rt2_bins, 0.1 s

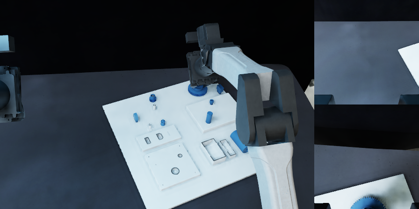R 602 -208 30, 64 5 -76, 7 -100 0, 30. L 340 244 227, 74 -3 -67, -3 -100 1, 23. Camera -119 3 709, 69 -8 -72, -10 -99 1

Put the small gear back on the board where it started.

0 128 128 128 128 128 128 100 128 128 128 128 128 128 176
